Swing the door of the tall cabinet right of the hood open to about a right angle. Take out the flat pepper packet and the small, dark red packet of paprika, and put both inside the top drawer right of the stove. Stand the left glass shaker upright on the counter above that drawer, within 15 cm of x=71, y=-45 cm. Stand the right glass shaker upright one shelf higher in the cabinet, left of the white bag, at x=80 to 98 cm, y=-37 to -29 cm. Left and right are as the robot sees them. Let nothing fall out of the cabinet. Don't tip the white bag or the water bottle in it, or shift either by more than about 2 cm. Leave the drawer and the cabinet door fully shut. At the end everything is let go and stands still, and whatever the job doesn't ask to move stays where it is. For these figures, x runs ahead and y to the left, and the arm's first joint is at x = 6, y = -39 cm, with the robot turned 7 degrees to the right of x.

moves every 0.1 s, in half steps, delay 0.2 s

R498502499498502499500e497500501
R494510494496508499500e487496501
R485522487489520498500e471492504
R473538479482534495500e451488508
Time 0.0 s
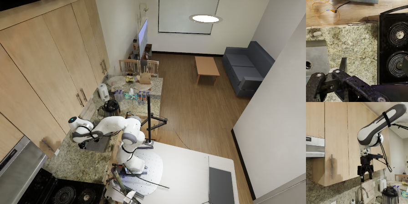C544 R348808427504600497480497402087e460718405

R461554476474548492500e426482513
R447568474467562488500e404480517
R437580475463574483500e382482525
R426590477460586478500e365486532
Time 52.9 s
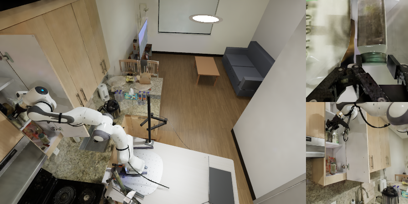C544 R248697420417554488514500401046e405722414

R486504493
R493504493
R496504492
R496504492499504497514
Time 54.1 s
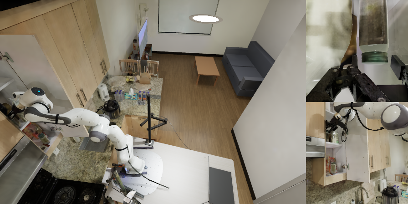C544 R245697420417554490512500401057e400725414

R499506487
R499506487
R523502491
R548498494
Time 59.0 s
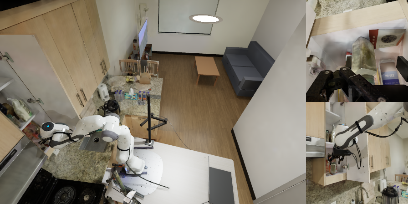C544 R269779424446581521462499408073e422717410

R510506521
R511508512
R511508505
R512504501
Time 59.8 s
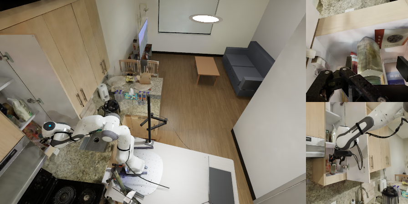C544 R270780427445581522461499408073e422717410

hold
hold
hold
hold
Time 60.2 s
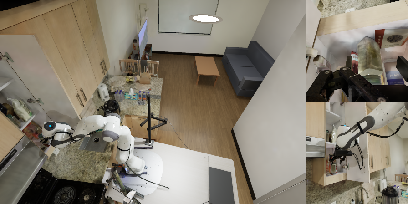C544 R271780427445580523461500408073e423716409

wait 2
R476510508499504497500
R452520514499504494500
R431530521497506493505
R413534526496508492505
R413532526497508493500
R418526525499508494500
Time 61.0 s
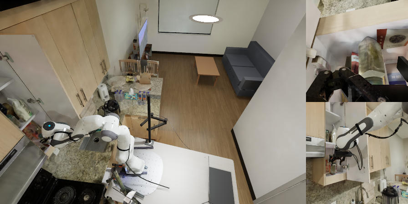C544 R268782428446581523461500408076e420717411

R429520523498508496500
R439516519498508496500
R443512520499506497500
R446512519499506497500
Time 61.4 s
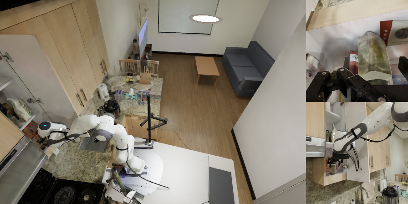C544 R259786431448582522460500408078e410720414

R457510514499506497500
R466506511
R476504508501506498460
R482500505501504498460
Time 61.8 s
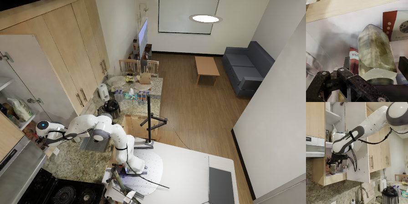C544 R254788433448583522460499408078e405722415

R485500504501504498460
R486500503499506497460
R486502503499506497460
R488502499500504500460
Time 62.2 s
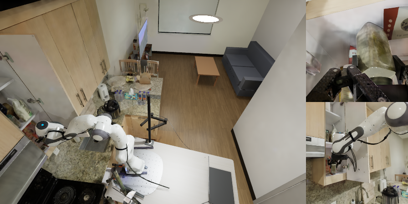C544 R253788434448583523459500409056e404723415

R491504499500502500460
R497502498500500500460
hold
R503502499
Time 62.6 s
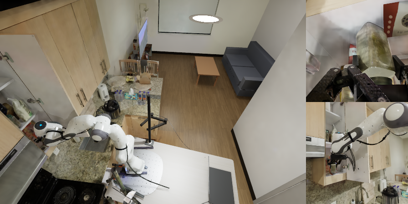C544 R251788434449583524458500409055e402724416

R504502498
R504502498
R504490501
R506478502
R516468501500498500490
R524458500500494500490
R551450493499488502490
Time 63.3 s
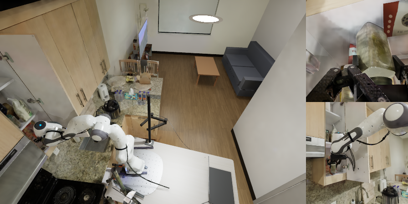C544 R251788434450583524457500410055e402724416

R575444488499484502490
R601450479499480502490
R617460473500480500490
R617470470502480501490
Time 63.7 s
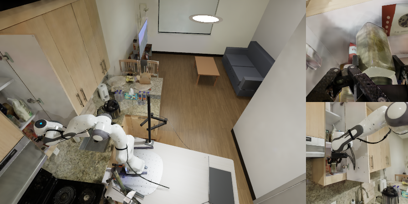C544 R254784433449584521461500408055e406722415

R617476465501480503490
R615480464501480506490
R608482464501482506490
R586482473501486506490
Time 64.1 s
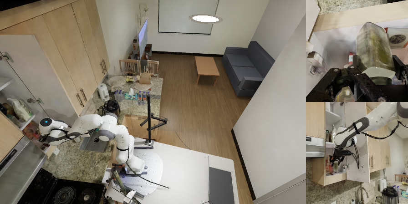C544 R267781428450585517469500405055e418718411

R576484476500486507490
R566484481500488507490
R559486484500488507490
R552484487502490508490
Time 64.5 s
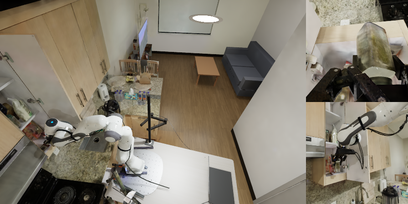C544 R278781424450586513475500403055e428716408

R547484488502490508490
R540484491501492510490
R534484492499492509490
R533484493499492509490
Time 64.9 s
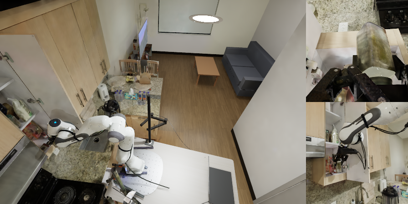C544 R284781421450586512478501402055e434715407

R532484492499492509490
R531484494500494507490
R525484495502494508490
R518484498502496508490
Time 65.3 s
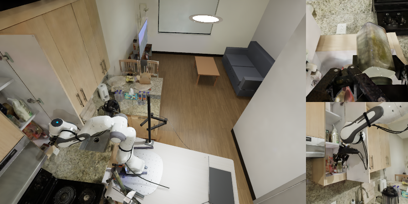C544 R287780420450586510481500402055e437715407

R516486498500496507490
R513486502500496507490
R512486501500496507490
R511488502500498507490
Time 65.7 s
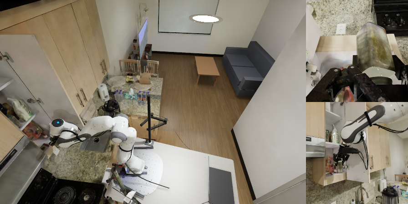C544 R288780419450586510481501402055e439715406

R509492501501498506490
R506496502
hold
hold
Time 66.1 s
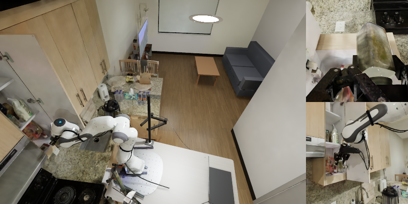C544 R290778419447584509483500401055e442715406

R496502502
R495500504
R496500502
R494500501
R496500499
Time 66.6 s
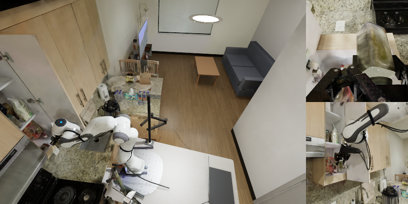C544 R290778420446584509483500401055e443715406

R494500498
R494500498
R494500498
R494502498e493500500
R493510500498504499490e489500502
R489522502498506496490e479498505
R485536504499510494490e469498506
R480552508498516492490e459498511
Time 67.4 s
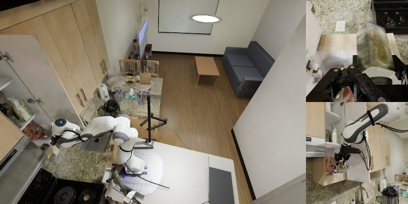C544 R290779420447584509483500401055e442715406

R476566510498520492490e448500513
R473578511499524490490e437500515
R472590510501526488490e428502517
R470602509501528488490e420506519
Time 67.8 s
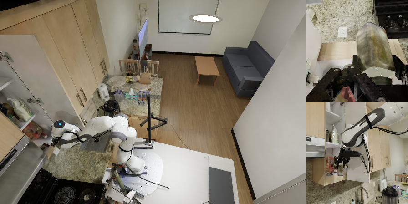C544 R289787421451586511477500403055e437715407

R468612508503530488490e413510519
R468622508503532488490e406514519
R471632507503534488490e400518517
R474642507505534489490e395524516
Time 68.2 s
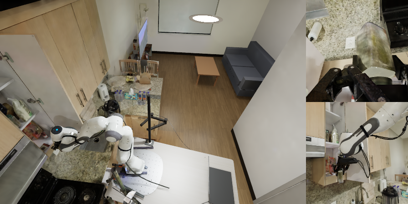C544 R286803423459589518465502406055e427716409

R478650507507534490490e392530514
R484656506508534491490e391536511
R488662504510534492490e389544507
R494664501511532495490e390550503
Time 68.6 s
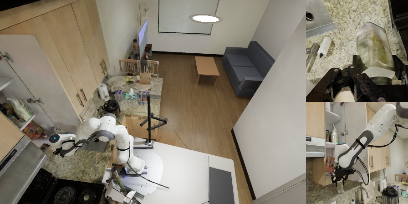C544 R285825424469592525451507413055e413719411

R500668500512532496490e390556499
R508670498514530497490e392562495
R516672498514528500490e396568493
R522672496515526503490e400574488
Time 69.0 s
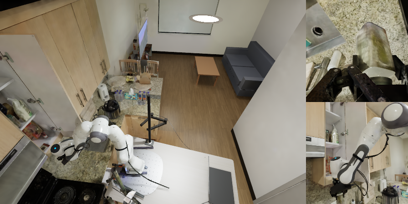C544 R286851423478592533438512422055e397726413

R529670496515524503490e406578485
R537668496514522504490e411582481
R542662495514520504490e417584480
R548656496513518506490e424586478
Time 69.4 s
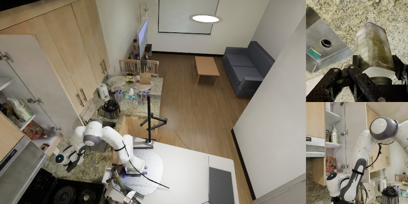C544 R292878422484590540429517432055e383736412

R553650497511516505490e432586476
R556642499510514507490e439586473
R560634500510512507490e446584473
R562624501509510508490e453580473
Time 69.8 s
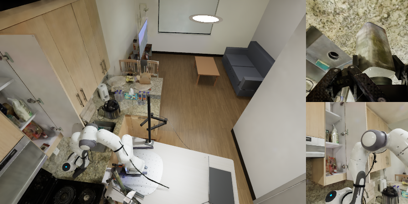C544 R302902420488589545423520440055e372748411

R561614502507510507490e458576472
R558602503507508507490e466570472
R554590505507506507490e472564474
R550578505504504508490e477556473
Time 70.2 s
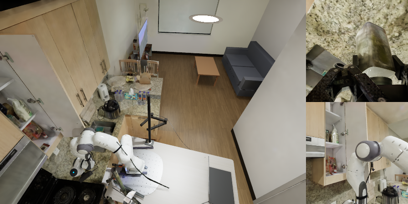C544 R314921419490588547419521445055e365760409

R543564505504504508490e482548476
R536550507504502508490e487538477
R524536507504502505490e492528480
R513522509504500505490e496518481
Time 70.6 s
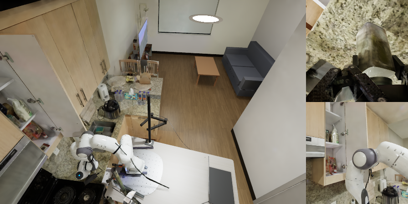C544 R323934419491587548417521448055e361769407

R503508509504498505490e498508482
R497500508504498505490
R496496507504498505490
R497494508504498505490
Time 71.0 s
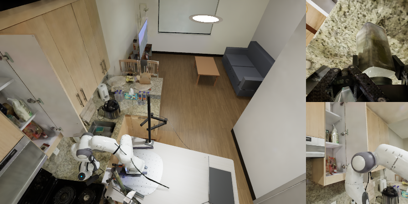C544 R326938419492587549416521450055e360772406

R497494508504498505490
R500494507504496505490
R501494506
R502496504
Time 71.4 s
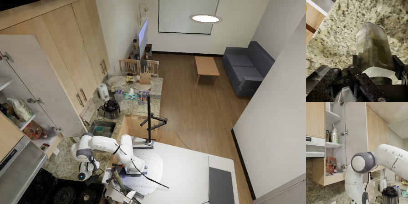C544 R325938419491587549416520449055e360773406

R506496502
R506498502
R506498502
R505498503
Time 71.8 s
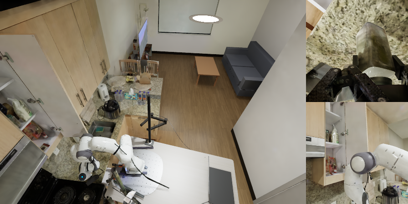C544 R324938419489586550417519448055e360773404

R503496502
hold
hold
R498496499
